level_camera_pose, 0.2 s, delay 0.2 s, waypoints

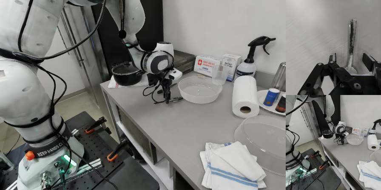R 83 518 706, -1 100 -1, -6 1 100, 58. Camera 540, -7 55 83, 99 12 0
R521629426499600499494501600058

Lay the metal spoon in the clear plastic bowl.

R522631427500600500494500600058
